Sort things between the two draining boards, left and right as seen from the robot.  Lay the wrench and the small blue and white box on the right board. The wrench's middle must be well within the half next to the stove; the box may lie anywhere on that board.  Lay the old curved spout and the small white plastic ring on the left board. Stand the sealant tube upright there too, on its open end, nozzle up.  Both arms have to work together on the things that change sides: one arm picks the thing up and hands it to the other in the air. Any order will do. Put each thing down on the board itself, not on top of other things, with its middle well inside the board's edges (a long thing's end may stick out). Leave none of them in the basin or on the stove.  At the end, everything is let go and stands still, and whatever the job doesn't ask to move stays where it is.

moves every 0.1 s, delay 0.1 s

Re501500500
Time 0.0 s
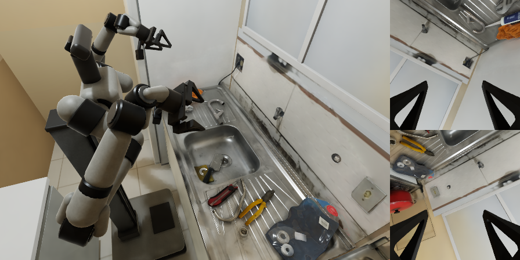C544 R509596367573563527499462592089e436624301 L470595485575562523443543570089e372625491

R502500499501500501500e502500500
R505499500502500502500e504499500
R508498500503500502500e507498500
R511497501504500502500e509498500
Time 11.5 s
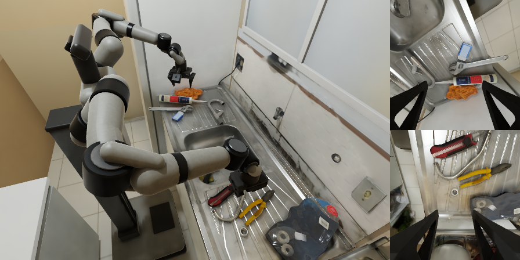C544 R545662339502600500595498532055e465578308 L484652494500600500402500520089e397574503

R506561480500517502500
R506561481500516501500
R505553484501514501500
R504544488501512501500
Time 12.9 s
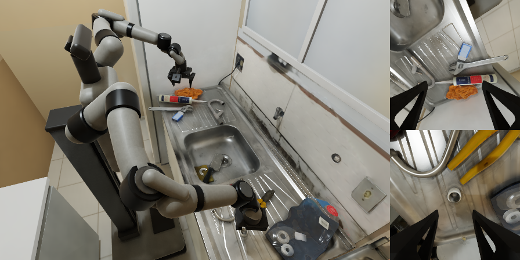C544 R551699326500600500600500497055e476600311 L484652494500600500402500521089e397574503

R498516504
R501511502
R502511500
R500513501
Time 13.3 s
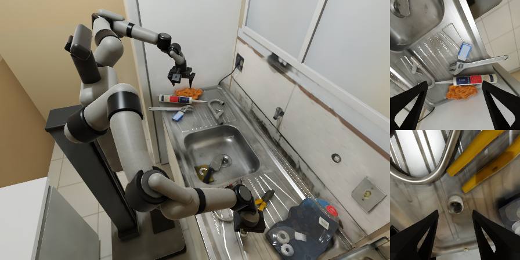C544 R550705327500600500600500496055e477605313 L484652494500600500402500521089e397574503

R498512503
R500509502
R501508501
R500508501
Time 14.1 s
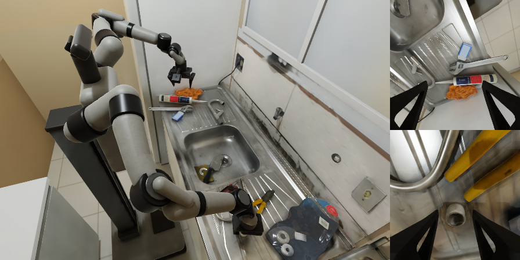C544 R550712327499600500600501497048e478609314 L484652494500600500402500521089e397574503

R500501501500499500460
R500501501500499500473
R500501501500499500473
R500500501500499500473
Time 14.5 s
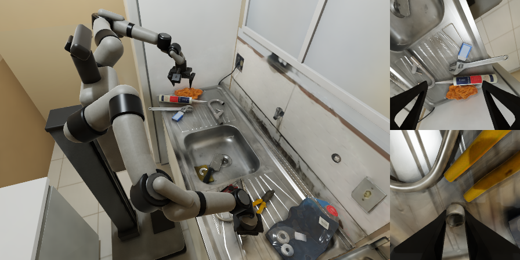C544 R550712327500600499600500497028e478609315 L484652494500600500402500521089e397574503

hold
hold
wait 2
R500491500 L503500496497500499467
R500481500 L505500493495501497466
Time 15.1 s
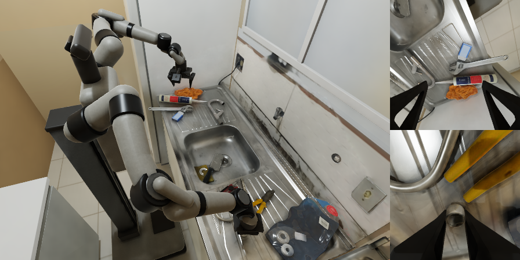C544 R550712328500600499600500498028e478608314 L484652494501600500402501521082e397574503

R500462501501501500490 L508500486490503494480
R501448500 L510500481487504492500
R499443510505502501490 L511500481485503491500
R494445521509502504490 L512501478483504490500
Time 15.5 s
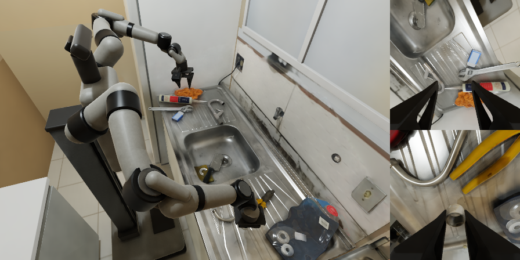C544 R550698331499600503600501498028e476600312 L489651489511598486404514525054e397574503

R487458536514502507490 L512501476482505490500
R485469546518502508490 L512502476482505490500
R484476551520502509490 L514502475482505490500
R483478553520502509490 L515501474481505490500
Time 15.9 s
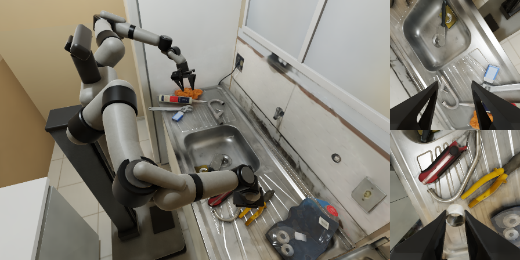C544 R544683347489596525599512496028e474592310 L494651481523590463410534526054e398577504

R486476554521502509490 L515499474481505490500
R486475556521502509490 L515499474482505489500
R485476556521502509490 L516497475482505488500
R483477558521501509490 L516498475482506489500
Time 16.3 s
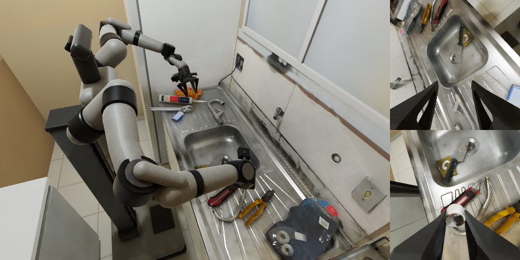C544 R538675368479583552596526498028e474592310 L499651471532573440418553521054e402585506

R485477557521501508490 L516499476482506489500
R484478556521501508490 L516498474482505489500
R483479557522502509490 L515498474482505489500
R483480556522502509490 L515498475482506489500
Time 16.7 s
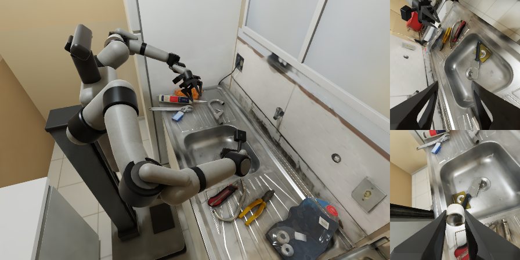C544 R531665391471560575593537506028e476596312 L504650462537551422429570512054e408598507

R483479556521502509490 L516498476482506488500
R483479556521502509490 L515498475482505488500
R483478556521501509490 L514498475482505489500
R483480555521501510490 L514498477483505490500
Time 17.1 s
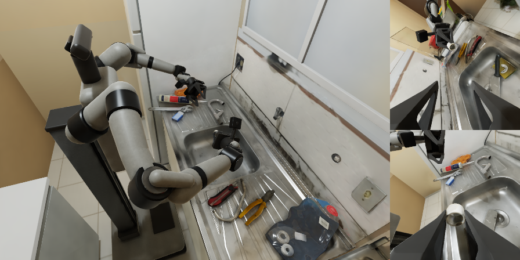C544 R525657413468531589588546515028e479604314 L510649453536524410442581499054e415614505

R485482548518501508490 L513497481486504492500
R487485540515501507490 L510497484489503493500
R491488527511501505490 L507497489493502494500
R493492519508501504490 L505499493495501496500
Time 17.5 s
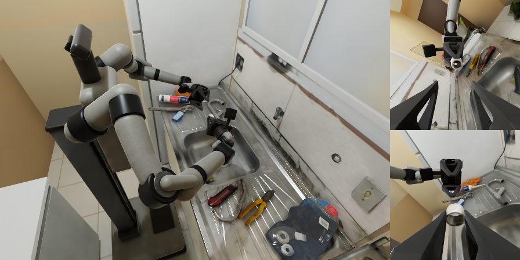C544 R519650431467506594583550525028e481614319 L514649447533504406450586487054e422627500

R496496510504501502490 L503499496497501498500
R498498505 L503499498
L502498499
L501498499
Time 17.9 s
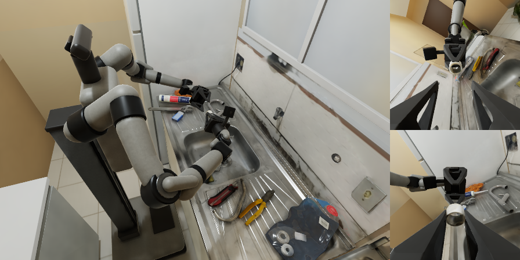C544 R518649434468501595582550527028e482617320 L515649446532500405452586484054e424630498

hold
hold
hold
hold
hold
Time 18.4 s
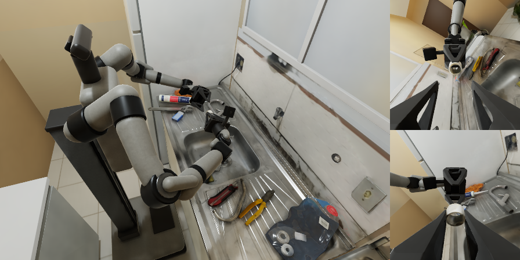C544 R518649434468501595582550527028e482617321 L515649445532500405452587484054e424631498

hold
L504500489
L506500480
L505499476
L504499482
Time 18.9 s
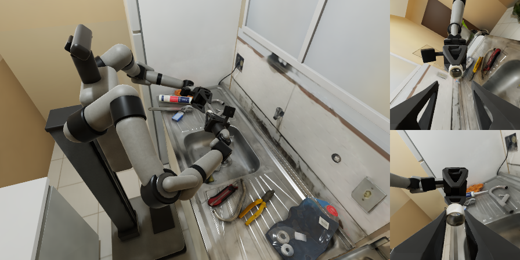C544 R518649434468501595582550527028e482617321 L516648441531501405453587485054e425632497

L504500486
L503500487
L502500489
L502500490
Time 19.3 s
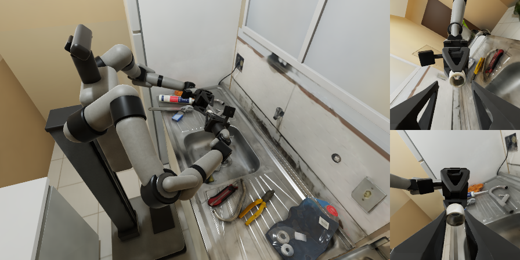C544 R518649434468501595582550527028e482617321 L518648436532501405453587485054e426634496

L502501491
L501500490
L501501490
L500501492
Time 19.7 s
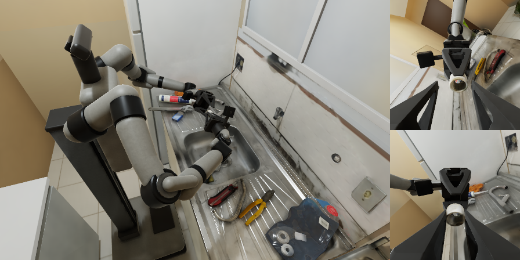C544 R518649434468501595582550527028e482617321 L519648434532501405453587485054e426635495

L499502495499500500460
L498501496499500500460
L499501497499500500460
L499498498499500500472
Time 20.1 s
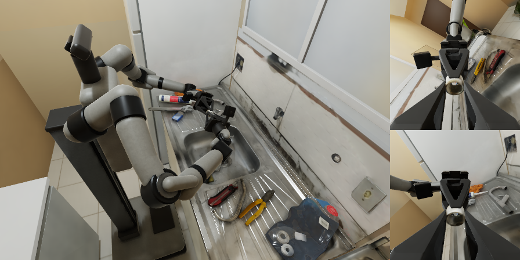C544 R519648434469500595582550527028e482617321 L519649432532501405453587485028e426636495

L499498498499500500472
L499499497499500500472
L499499498
L500499498
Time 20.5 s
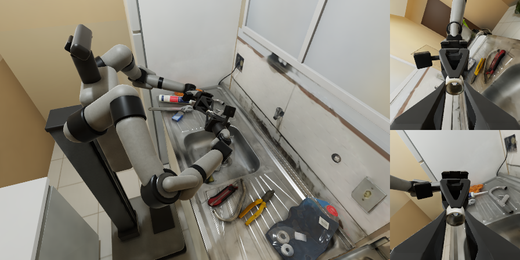C544 R519648434469500595582550527028e482617321 L519649432532501405453587485028e426636495

L499499498
L499500498
L499499498
L499499498
L499499498
L499499498
L499499498
L499499498
L499499498
L499499498
L500498498
R499501500500499500524 L500499498
R499501500500499500524 L499499498
R499501500500500500521
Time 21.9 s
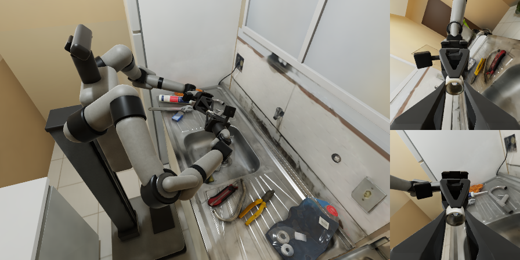C544 R519648434469500595582550527038e482617321 L519648431532500405453587484028e426636495

L502502505
R502499499 L502503506
L501503505
L501503503
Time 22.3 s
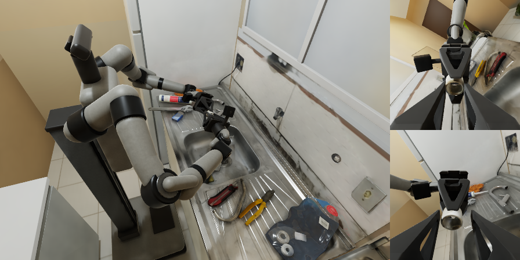C544 R518649435468500595582550527050e482617321 L519648430531499405453587484028e426636494

R502500495 L498502511
R504500491 L494501519
R506500482 L491505536505499502490
R509499477 L490510547510500503490
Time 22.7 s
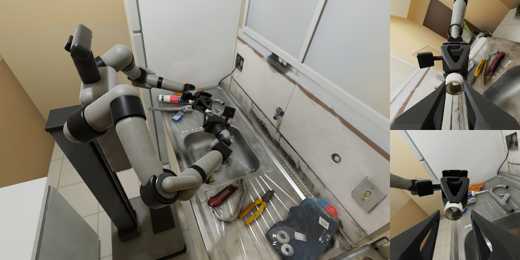C544 R518649433467500595582550528050e481616320 L517649435531500405452586484028e425634496

R511502474501501494500 L494518546518500505490
R511504474502501490500 L498521537523500506490
R506508483502500487505 L499523531525500507490
R504508492503501485505 L499527532526500508490
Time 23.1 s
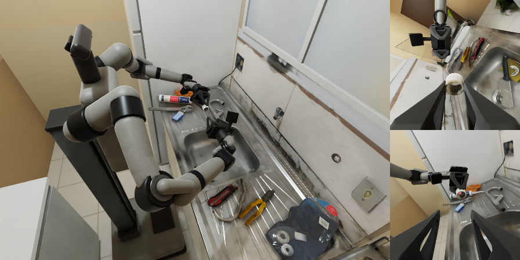C544 R522649424468501595586541529051e479614317 L515655451531524408446584504028e424625501

R501507498504500484500 L497530532526500509490
R501506499503500484500 L498529532525500509490
R503506499504501485500 L498527532525500509490
R503505499504501485500 L498527532526500509490
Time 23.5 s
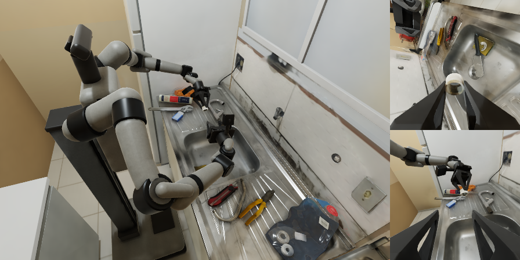C544 R522651422468504595593519531053e478617316 L515667464526558423437571531028e424617503

R503507499504502485500 L498527532525501508490
R502506500504501484500 L498526532525501508490
R503506500504501484500 L498527532525500509490
R503506500504501484500 L499525528524501508490
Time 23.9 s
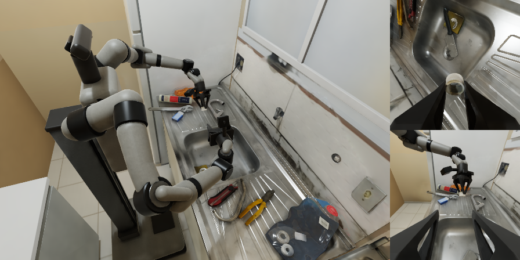C544 R522653422469506595595496531053e477620317 L514678478518584449429547553028e425613504

R503506499504501484500 L500524529524501508490
R503506499504501485500 L499525530524500508490
R503506500504501485500 L499529528523500508490
R503505500504501484500 L499532527523501508490
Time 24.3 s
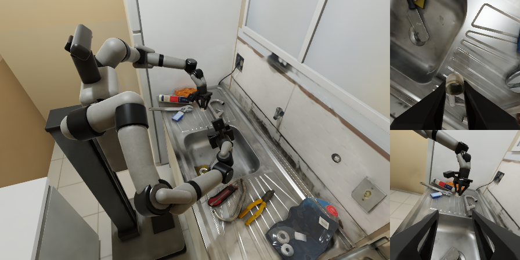C544 R523656422471508595591472530053e477625318 L514688490508598480425519564028e429613502

R502505500505501484500 L499535517515501506490
R502505500505501485500 L500535507508501503490
R502506500504501485500 L500531502503500501490
R502506500504501485500 L499527497
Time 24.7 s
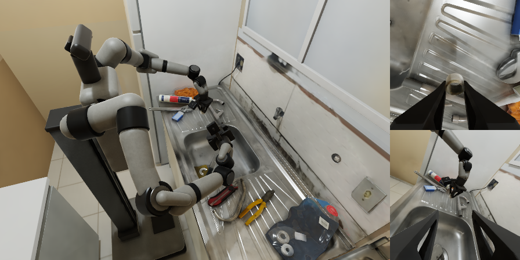C544 R523658422473509596582450528053e476629320 L513701498500600500425500567028e433618499

R503504500504501487500 L502518498
R502504500504501489500 L503514499
R501503500503501492500 L503510499
R501502500503501493500 L503508498
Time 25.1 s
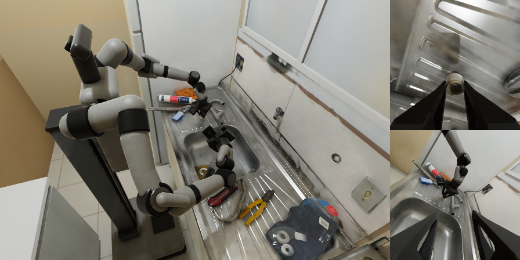C544 R524659421475510596572435525054e475634322 L513709498500600500425500566028e435622497

R501501500502501495500 L501506498500500500523
R502501499502501496500 L501503498500500500523
L502500500500500500520
hold
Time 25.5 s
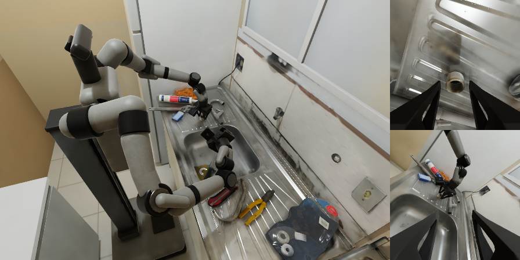C544 R524660421476510597567430524054e475635322 L513711497500600500425500566048e435623496

hold
hold
hold
hold
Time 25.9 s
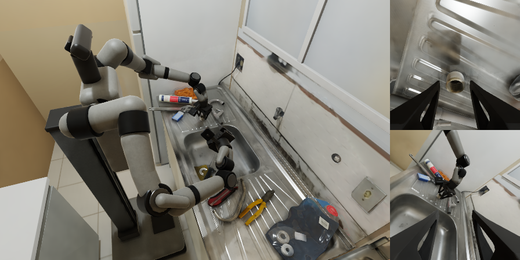C544 R524660421476509597567429523054e475636323 L513711497500600500425500566049e435623497

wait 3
L500490500
L500480500
L487468505501506499500
L476462513502511498500
L456477523502518498509
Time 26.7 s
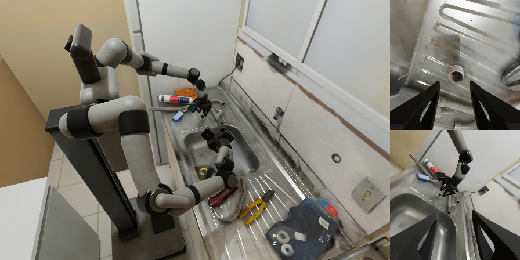C544 R524660421476509597567429523054e475636323 L512702497502600500429501570049e431619500

L446492527502523497509
L438502528502525499505
L436505525502524499500
L441501525502524498500
